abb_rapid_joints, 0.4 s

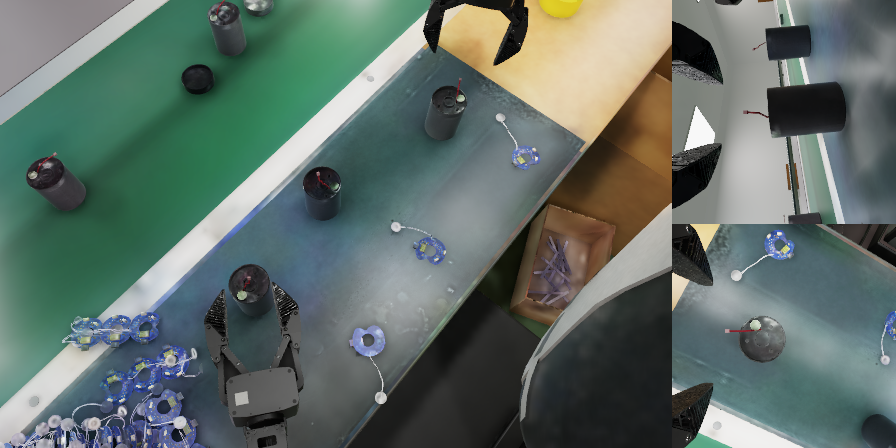R joints -23 -56 21 -94 20 -12 95, 403 -351 120, -7 18 -98, 89 46 2, 92. L joints -25 69 -87 -104 -147 39 -27, 384 154 134, 80 -59 -14, 60 79 12, 59. Camera 175 217 792, 26 -29 -92, -75 -66 0
T_ROB_R: MoveAbsJ [-22.8,-55.5,20.7,-94.2,19.8,-12.0,94.9], vmax, fine, tool0;
T_ROB_R: g_MoveTo 92.4;
T_ROB_L: MoveAbsJ [-25.3,69.4,-87.3,-104.1,-147.4,39.2,-26.8], vmax, fine, tool0;
T_ROB_L: g_MoveTo 58.8;

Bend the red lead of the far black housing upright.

T_ROB_R: MoveAbsJ [-23.4,-56.3,21.6,-93.7,20.1,-12.6,95.0], vmax, fine, tool0;
T_ROB_L: g_MoveTo 59.9;
